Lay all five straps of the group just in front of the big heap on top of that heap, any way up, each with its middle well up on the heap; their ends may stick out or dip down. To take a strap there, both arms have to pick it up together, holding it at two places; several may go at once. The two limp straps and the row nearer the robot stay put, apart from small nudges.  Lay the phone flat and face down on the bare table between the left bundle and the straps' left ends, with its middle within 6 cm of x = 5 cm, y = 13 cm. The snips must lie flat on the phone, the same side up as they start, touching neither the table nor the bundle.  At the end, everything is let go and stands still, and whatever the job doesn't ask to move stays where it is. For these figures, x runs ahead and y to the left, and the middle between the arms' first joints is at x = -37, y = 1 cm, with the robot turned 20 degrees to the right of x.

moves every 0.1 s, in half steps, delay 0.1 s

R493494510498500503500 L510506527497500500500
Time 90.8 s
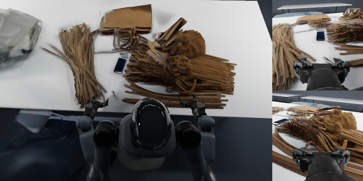C571 R595769332480556580596497527103e593726184 L429773331520559578596503472103e442739190

R487488518497498508500 L518512556494500501500
R481482526498498509500 L525508574e414528555
R490488517e540488513 L517506548497502500500e418498529
R488488516499498504500e550480513 L517514540494504501500
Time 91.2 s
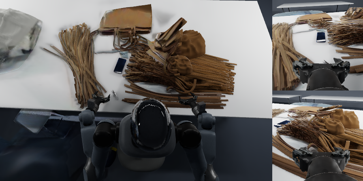C571 R593767336477557579596502527103e596728187 L432775342520561577596503473103e432741196

R482492514495496506500 L519518554493502502500e328432557
R481490518494498508500 L523522562492502504500e332436585
R488490516e544484518 L517518538493502502500
R487488518498498506500e552474517 L516512542
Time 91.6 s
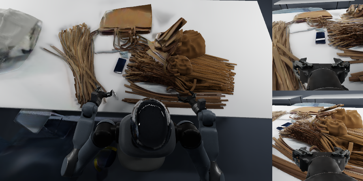C571 R590765339474558577596507528103e604727190 L436777352520564574596503472103e403731208

R484492515495498506500 L518514556494500501500e424480593
R484488521497498508500 L520514570493502502500e411470616
R488490516498498506500e540480520 L511510546
R491492516498498506500e552468521 L511510546496502502500
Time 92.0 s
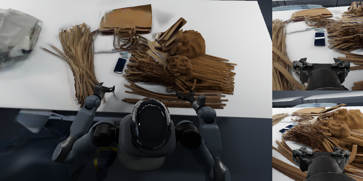C571 R587762343470558576595512529103e612726195 L439779363520567572596502472103e390728225

R486494515495498506500 L517514558e463490593
R487488520495500506500 L517510575496500502500
R491490516e539478524 L510512547
R489492514498498506500e544468525 L511508548496500502500e483490572
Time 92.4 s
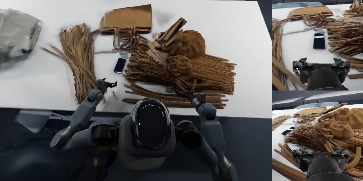C571 R584760346466558574594518529103e621722201 L444782375520569569596501471103e385728244

R485494516495498506500 L514514558495500504500e480482590
R488488523495498506500 L514508575496500505500
R488490516e535472526 L509506549
R491492516498500506500e541460525 L509508549497500500500e498490563
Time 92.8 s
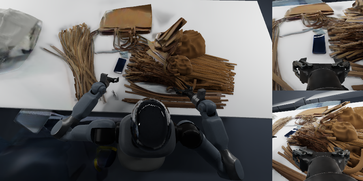C571 R581758349463558572593523530103e627719206 L447784384519572567596502471103e383727258

R488492516495500506500 L517516558494500501500e500484580
R487488520497498508500 L512510574495500504500
R491492516e531466528 L509504552
R492494514496500505500e539450531 L510508550497500500500
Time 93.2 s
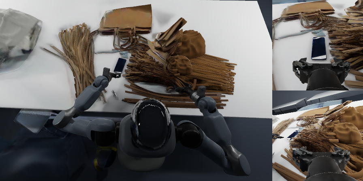C571 R578756353459557571591528530103e633715212 L451786395520574564595501470103e384725273

R488494516494498505500 L514516558494500501500e513484572
R486488522497498508500 L519514572494500501500
R494492515e526462529 L506506552
R491492516496500505500e529450534 L507516548
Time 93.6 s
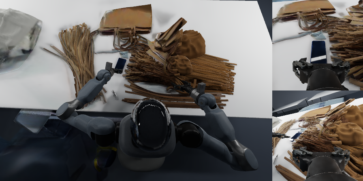C571 R576754356456557569589533530103e640708219 L454788406520576562595500469103e388724285

R488494516495498506500 L514526555e524494558
R489488522497498508500 L518526563497500500500e530490567
R492492517e519464532 L504514548
R494492515498500503500e518460529 L501516538
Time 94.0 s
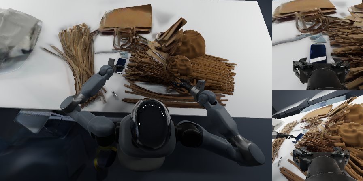C571 R573752359452556567587538530103e644701225 L458792416520576561595500469103e392723295

R493498510 L503520532
R497496510498500503500 L507518530e513478537
R496494509 L502512527e507468535
R498496509e508478516 L498508523
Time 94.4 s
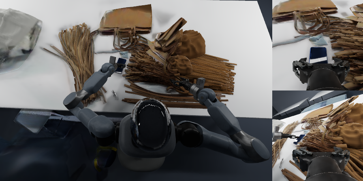C571 R571750361451556566586541529103e647696230 L459795422520577561595500469103e396722301

R497496508500500503500e506476515 L501508518
R498500503 L505510514
R499500504 L503506512e503474522
R499498504499500502500 L500506513e501466526
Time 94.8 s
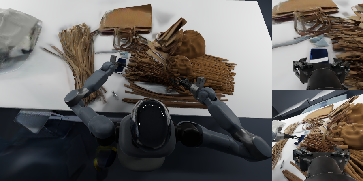C571 R570750363450556566586542530103e648693232 L460797425520577561595500469103e397720305

R499498504 L496502515
R499498504 L495504514
R499496504e504488508 L502504507
R500498503e502488507 Le501490508
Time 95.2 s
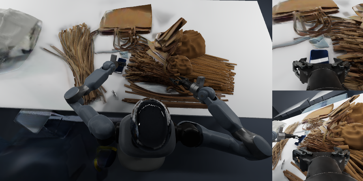C571 R570749363449556566585543529103e648692234 L460798428519577561595500469103e398717308

Le500488507
hold
L496500502
L496500499
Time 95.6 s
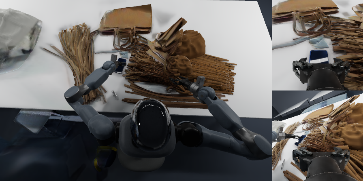C571 R570749363449556566585543529103e648691234 L461798428520577561595500469103e398715309

L497502500
hold
hold
hold
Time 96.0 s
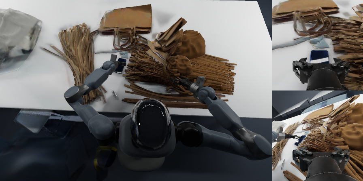C571 R570749363449556566585543529103e648691234 L460798428519577561595500470103e398715309

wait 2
L498502496
L498504493
L496508489
L494510488e493482502
L494510488e492476504
L493504492
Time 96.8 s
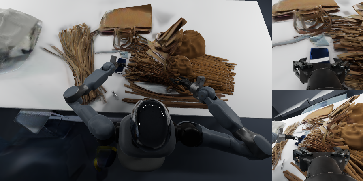C571 R570749363449556566585543529103e648691234 L459800426519577561595500470103e397714308

L496504495
L498510496
L501512496
L498514496e503488510
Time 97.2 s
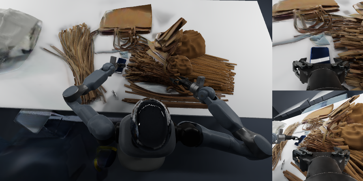C571 R570749363449556566585543529103e648691234 L459801425519577561595500470103e396712309

L500514500e504486511
L500506503
L502504501
L502506501
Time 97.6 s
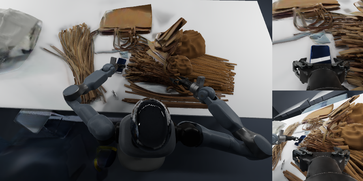C571 R570749363449556566585543529103e648691234 L459804425519577561595500470103e397711310

L502508501
L501512498
L500512497e504492508
L501512498e503490510
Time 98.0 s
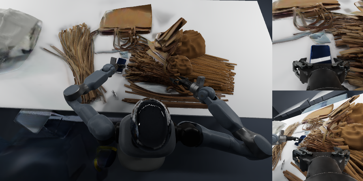C571 R570749363449556566585543529103e648691234 L459806425519577561595500470103e397711310

L502506501
L502504501
L500508500
L502510501
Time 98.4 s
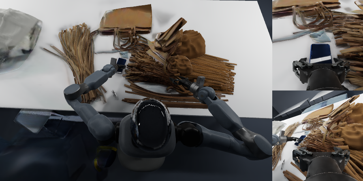C571 R570749363449556566585543529103e648691234 L459806425519577561595500470103e398711311

L501512498
L501514496
L500500500500500500500
hold
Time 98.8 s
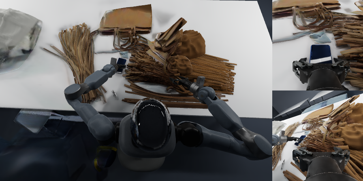C571 R570749363449556566585543529103e648691234 L459807426520576562595500470104e398711311

hold
hold
L499496494500500500477
L497490490500500500477
L498492493500500500460
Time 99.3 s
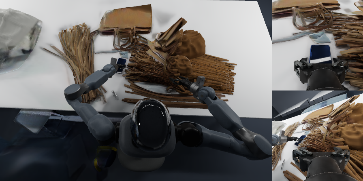C571 R570749363449556566585543529103e648691234 L459806426520576562595500470092e398711311

L498500496500500500460
L498500499500500500460
L498500499500500500460
L498500499500500500460
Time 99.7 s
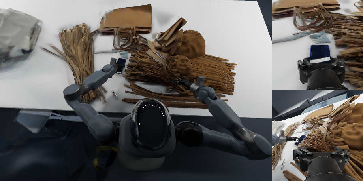C571 R570749363449556566585543529103e649691235 L459805425520576562595500470082e396710310

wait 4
R476502502496498509500 L497472490500496490490
R453506503492496517500 L496444482501492478490
R460510500492496514500 L497440490503494480490
R457510501491496516500 L508440486504494475490
